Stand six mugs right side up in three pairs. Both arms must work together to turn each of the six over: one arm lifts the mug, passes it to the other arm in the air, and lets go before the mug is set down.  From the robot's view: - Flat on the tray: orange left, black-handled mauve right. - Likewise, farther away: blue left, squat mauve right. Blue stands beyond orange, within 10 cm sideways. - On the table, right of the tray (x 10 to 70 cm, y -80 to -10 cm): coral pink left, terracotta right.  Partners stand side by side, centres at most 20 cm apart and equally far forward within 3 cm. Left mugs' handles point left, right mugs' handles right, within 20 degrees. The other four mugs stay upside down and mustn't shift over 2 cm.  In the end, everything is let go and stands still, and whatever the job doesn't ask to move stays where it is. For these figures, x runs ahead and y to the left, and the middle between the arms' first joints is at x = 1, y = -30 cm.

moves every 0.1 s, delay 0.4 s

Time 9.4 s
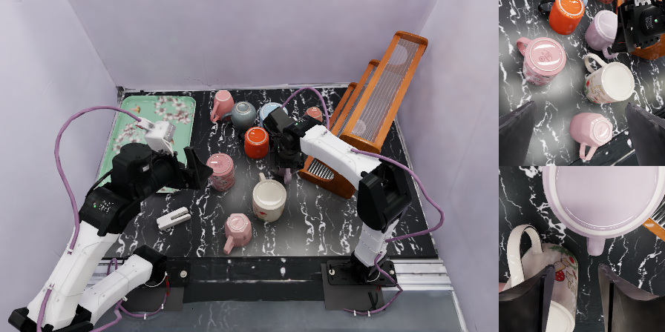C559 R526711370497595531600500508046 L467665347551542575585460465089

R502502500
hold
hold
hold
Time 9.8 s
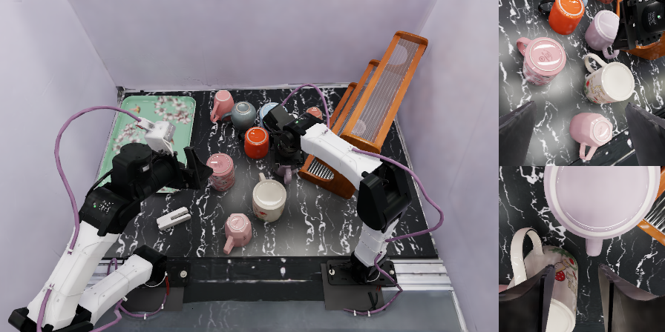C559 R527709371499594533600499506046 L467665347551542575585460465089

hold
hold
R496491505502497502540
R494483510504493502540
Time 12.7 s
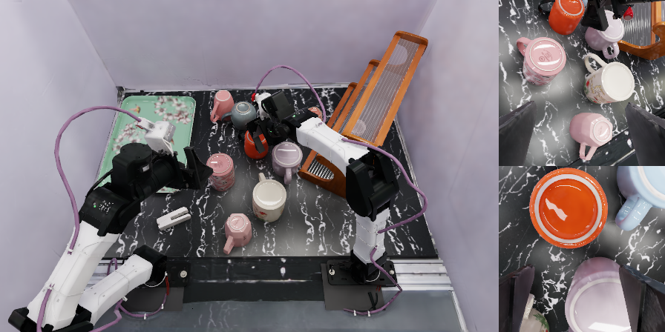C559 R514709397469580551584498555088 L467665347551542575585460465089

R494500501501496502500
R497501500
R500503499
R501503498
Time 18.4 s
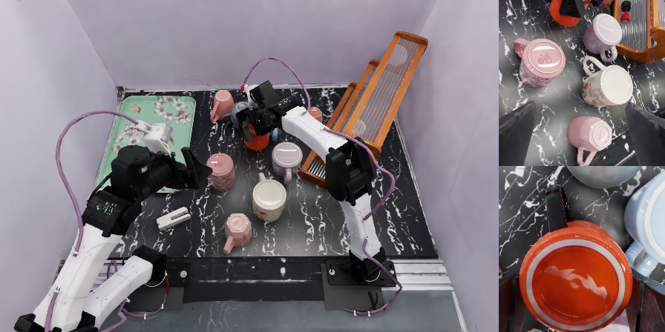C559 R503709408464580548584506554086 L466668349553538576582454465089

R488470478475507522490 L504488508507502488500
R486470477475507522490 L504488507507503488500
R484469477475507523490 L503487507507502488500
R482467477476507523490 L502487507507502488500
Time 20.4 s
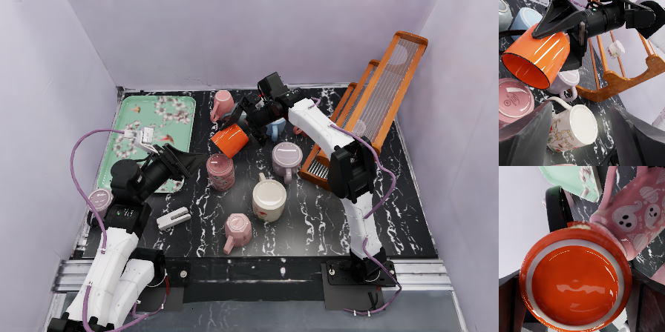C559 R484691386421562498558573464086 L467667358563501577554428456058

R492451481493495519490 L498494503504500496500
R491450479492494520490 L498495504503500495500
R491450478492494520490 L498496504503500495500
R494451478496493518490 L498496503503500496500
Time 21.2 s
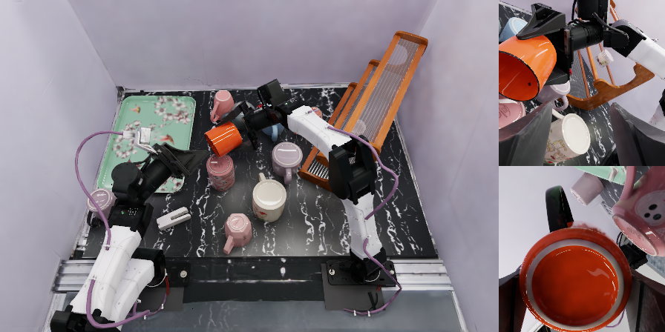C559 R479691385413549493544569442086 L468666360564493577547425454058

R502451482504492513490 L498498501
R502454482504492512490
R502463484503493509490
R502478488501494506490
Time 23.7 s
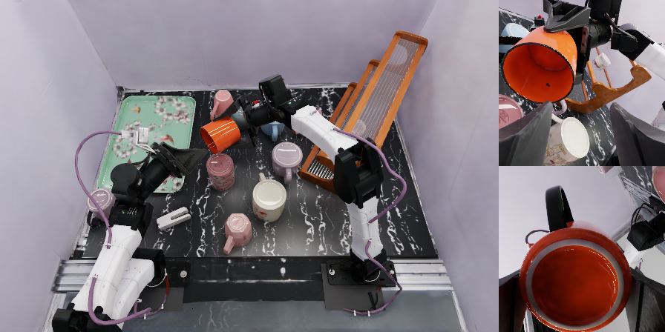C559 R478678381408537487538575446086 L468666361564491576546425452058

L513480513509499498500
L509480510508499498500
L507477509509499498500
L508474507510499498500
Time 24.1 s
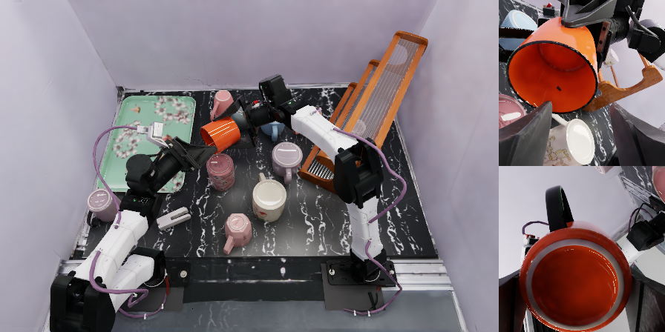C559 R478678381408537487538575446086 L474672367565496576546423456058

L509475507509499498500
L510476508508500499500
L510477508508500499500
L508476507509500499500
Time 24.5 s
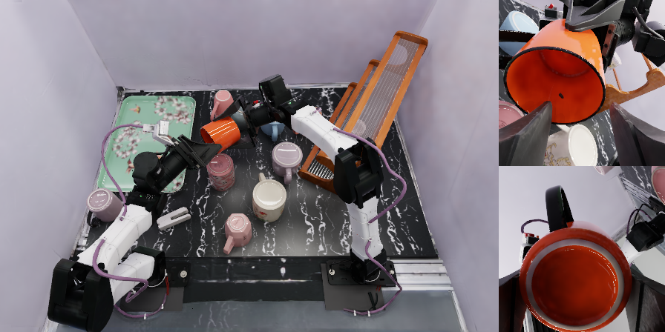C559 R478678381408538488538575446086 L475674370564496576546423457058

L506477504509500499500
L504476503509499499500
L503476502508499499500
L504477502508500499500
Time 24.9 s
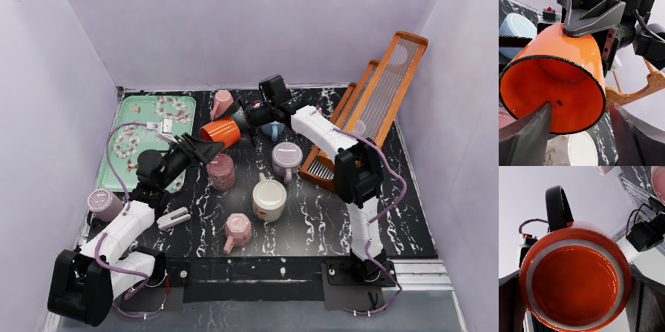C559 R478678381408538488538575446086 L478674372565496576546423457058

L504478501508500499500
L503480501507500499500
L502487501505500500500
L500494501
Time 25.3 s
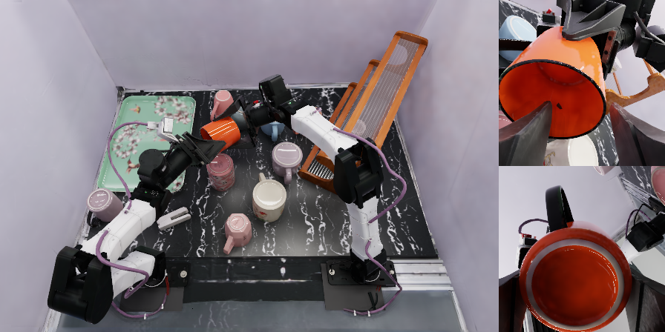C559 R478678381408538488538575446086 L478673372564494577546423456058

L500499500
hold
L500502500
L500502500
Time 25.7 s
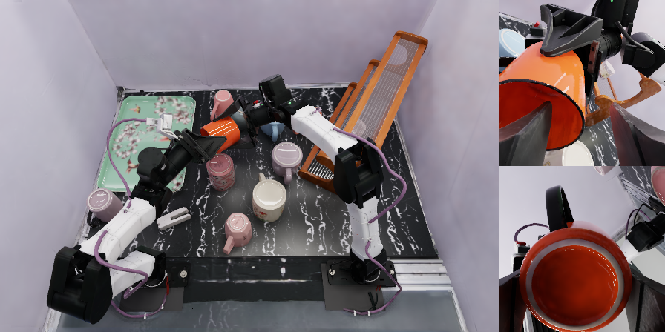C559 R478678381408538488538575446086 L479668373564489576545426451058

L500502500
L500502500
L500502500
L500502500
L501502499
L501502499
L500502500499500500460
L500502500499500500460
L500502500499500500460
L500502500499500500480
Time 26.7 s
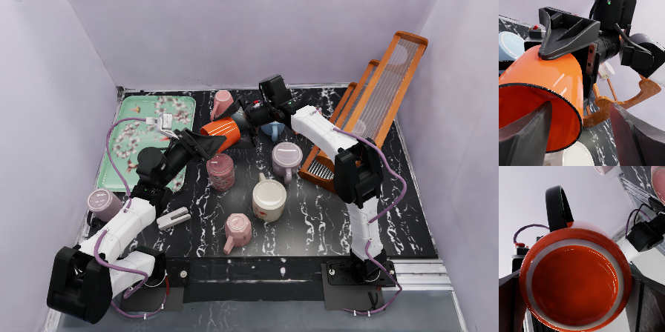C559 R478678381408538488538575446086 L479667373564489576546426450058

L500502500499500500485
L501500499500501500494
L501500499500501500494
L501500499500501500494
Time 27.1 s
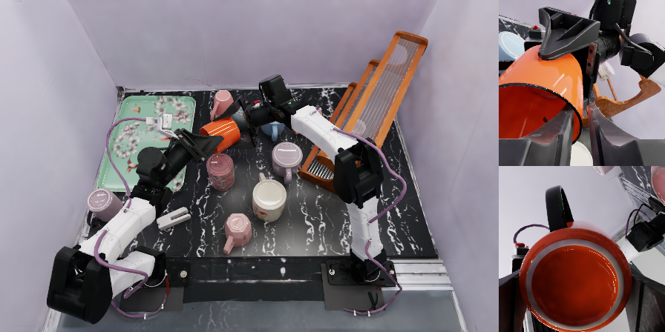C559 R478678381408538487538575446086 L478668373563489577546425452007

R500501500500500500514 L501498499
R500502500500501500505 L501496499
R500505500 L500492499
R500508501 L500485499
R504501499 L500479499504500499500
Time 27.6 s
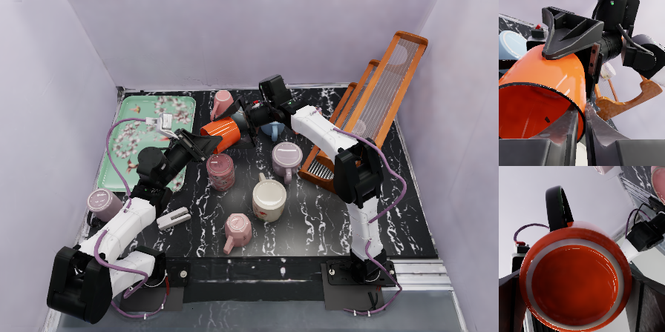C559 R478678381408538487538575446086 L478668373563489577546425452007

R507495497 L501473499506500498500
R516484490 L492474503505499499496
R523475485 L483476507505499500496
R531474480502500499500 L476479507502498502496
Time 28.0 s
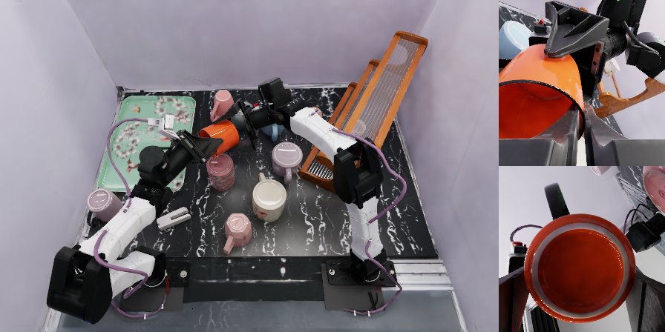C559 R478681380409538487539575446089 L479671373564496577547423457005

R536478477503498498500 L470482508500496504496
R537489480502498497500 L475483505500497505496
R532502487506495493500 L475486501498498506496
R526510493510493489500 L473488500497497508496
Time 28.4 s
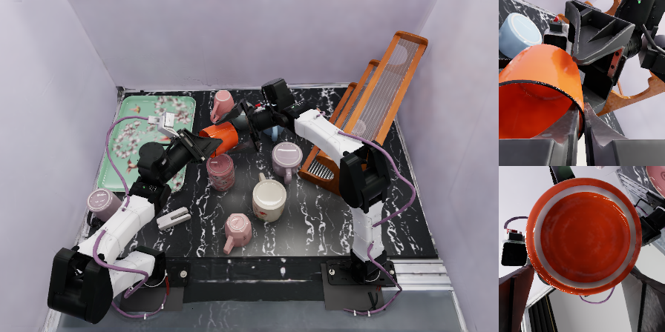C559 R482674374408537488538577449089 L476672374563501577549422461005

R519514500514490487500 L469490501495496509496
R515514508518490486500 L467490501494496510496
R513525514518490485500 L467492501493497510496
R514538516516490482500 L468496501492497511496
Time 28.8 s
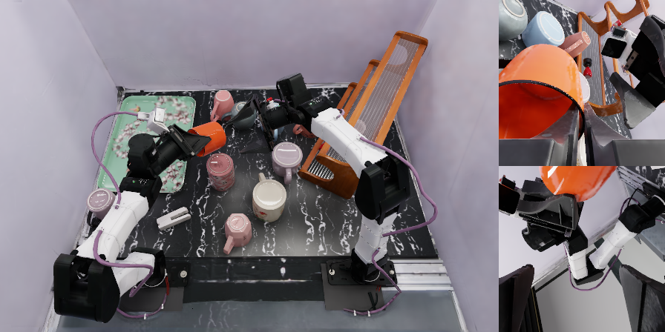C559 R491667368409540488541581458089 L468675377559514579556422472005

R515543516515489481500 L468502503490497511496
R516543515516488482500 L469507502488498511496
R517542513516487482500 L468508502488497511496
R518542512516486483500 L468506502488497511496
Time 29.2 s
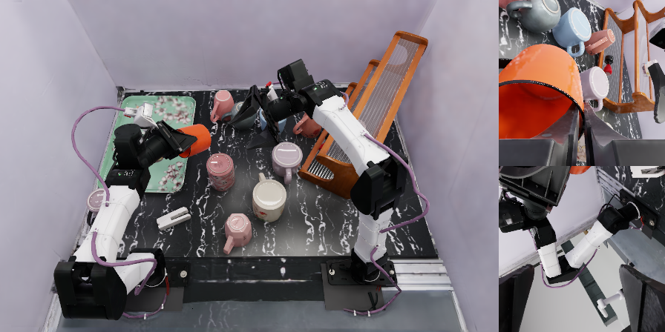C559 R493664369413548488550585483089 L457675378551529581565426485005

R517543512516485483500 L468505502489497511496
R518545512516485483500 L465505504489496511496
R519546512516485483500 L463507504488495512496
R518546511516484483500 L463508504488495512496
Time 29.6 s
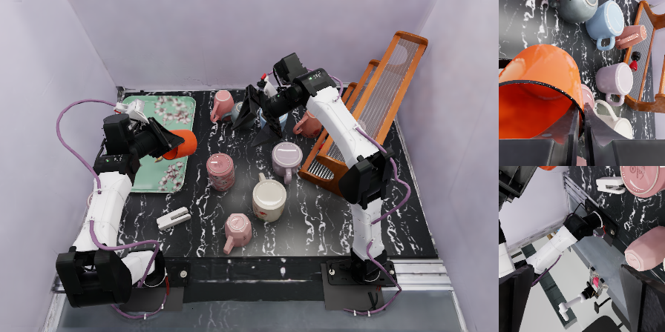C559 R495669373420560489559580507089 L447681379544547576573431500005

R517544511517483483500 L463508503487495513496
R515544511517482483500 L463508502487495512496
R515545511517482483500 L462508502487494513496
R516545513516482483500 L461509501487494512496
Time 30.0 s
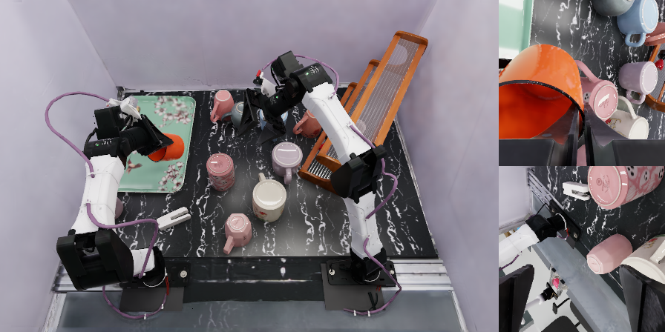C559 R500676376428569491564570530089 L438685381536563569579440513005

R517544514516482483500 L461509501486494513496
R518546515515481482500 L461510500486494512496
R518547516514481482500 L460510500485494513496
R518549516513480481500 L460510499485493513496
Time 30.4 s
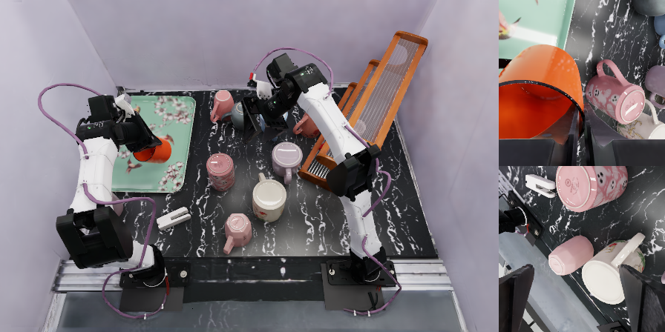C559 R502682378437577495564555554089 L428689383525576560584452525005

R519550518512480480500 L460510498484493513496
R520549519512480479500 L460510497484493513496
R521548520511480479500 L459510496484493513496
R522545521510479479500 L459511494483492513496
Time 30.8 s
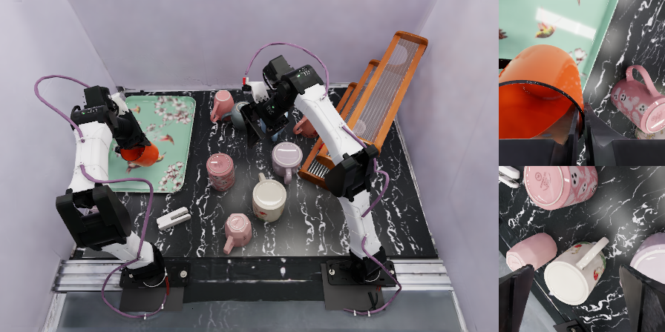C559 R506687382445584501557537574089 L418693385514586549588466535005

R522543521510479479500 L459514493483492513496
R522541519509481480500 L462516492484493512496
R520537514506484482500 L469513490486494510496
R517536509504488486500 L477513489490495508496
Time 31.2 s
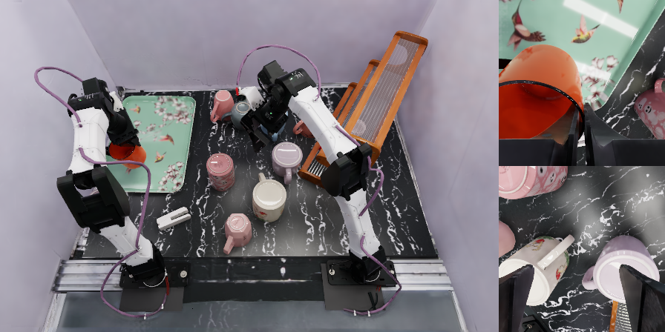C559 R509695387457590504545518587089 L408698388502593537588482543005

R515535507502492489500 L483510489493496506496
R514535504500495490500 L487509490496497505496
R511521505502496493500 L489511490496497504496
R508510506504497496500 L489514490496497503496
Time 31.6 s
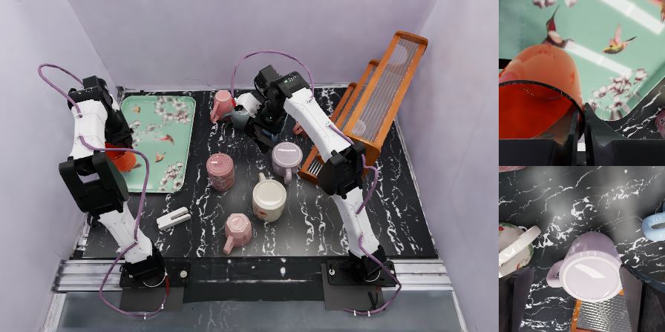C559 R513701391466594507532504595089 L401704388493597524588494548005

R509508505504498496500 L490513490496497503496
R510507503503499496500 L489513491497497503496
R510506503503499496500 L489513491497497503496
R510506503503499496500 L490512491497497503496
